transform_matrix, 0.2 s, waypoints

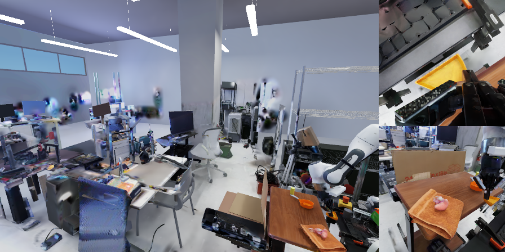R 397 55 67, -36 17 -92, 51 86 -4, 2. Camera 747 1379 888, 46 -86 -22, -88 -47 0
matrix: -0.779 0.514 -0.359 0.397 0.488 0.857 0.168 0.055 0.394 -0.045 -0.918 0.067; gripper: 0.002

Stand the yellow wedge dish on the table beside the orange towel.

matrix: -0.765 0.515 -0.387 0.455 0.499 0.854 0.150 0.075 0.408 -0.079 -0.910 0.057; gripper: 0.000
